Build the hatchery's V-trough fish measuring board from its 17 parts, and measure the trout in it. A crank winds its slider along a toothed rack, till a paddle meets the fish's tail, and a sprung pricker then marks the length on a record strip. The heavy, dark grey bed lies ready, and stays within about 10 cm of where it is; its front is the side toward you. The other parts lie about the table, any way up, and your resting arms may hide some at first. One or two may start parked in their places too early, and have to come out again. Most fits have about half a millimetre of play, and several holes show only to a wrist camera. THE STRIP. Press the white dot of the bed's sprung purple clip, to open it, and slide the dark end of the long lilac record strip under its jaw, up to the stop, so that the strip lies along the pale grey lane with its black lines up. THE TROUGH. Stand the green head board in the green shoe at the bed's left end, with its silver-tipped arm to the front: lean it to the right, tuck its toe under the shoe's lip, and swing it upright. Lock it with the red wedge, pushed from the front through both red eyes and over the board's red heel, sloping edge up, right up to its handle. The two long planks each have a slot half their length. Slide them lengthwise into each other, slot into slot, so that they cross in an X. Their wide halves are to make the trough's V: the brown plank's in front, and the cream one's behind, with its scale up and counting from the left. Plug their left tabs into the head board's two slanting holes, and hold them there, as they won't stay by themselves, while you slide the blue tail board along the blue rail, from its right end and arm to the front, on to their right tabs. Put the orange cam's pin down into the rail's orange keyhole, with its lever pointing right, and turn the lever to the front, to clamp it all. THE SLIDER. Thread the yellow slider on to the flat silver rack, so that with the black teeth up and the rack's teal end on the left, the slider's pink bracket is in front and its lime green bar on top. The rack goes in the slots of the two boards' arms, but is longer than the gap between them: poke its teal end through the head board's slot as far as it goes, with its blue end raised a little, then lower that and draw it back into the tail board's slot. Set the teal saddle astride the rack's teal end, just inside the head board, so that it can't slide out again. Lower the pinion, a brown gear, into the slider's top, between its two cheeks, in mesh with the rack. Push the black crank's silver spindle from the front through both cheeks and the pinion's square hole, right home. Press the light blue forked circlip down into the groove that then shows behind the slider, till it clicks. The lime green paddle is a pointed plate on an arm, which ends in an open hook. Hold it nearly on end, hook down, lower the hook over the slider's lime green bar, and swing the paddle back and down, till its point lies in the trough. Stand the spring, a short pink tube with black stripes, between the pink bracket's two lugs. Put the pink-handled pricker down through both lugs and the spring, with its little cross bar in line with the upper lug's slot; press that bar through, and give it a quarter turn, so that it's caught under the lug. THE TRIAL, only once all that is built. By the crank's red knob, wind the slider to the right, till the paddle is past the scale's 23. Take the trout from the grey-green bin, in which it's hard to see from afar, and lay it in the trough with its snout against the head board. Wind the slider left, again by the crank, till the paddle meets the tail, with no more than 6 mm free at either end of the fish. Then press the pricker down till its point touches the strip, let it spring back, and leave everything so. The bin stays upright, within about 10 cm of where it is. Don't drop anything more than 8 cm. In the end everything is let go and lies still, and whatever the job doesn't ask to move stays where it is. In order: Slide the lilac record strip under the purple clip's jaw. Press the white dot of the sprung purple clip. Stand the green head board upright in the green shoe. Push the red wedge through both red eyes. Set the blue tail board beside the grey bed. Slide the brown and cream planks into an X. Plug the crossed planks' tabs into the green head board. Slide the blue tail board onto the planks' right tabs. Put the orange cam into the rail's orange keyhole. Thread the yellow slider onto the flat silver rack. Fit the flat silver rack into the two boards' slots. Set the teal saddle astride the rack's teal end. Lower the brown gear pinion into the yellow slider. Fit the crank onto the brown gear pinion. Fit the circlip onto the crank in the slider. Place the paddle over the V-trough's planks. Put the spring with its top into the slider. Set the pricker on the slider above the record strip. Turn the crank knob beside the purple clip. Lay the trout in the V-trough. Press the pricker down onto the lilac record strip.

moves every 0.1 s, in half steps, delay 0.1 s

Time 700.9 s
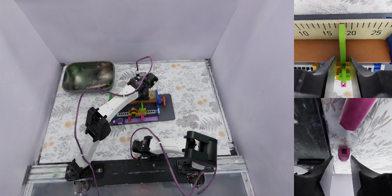C561 R528740288526597504488499599034 L495712367493587549600503509025

R490512506 L496444492506494498500
R490510506 L496454492506494498500
R492510506 L498454494506494498500
R494508504 L498458496506494498500
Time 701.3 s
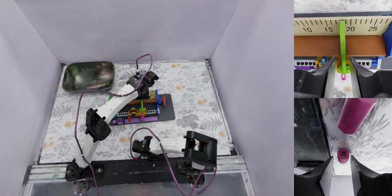C561 R528741289524597504488498599034 L495707365493587549600503509025

R496506504 L498458498508494496500
R498502502 L498464498506494498500
L496472498506494498500
L498472500506494498500
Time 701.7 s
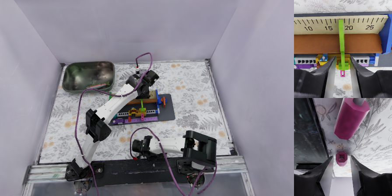C561 R527742289523597505489498599034 L496704365494586550600501509025

L498478502506494498500
L496480502504492498500
L496480502506492498500
L496480502506494498500
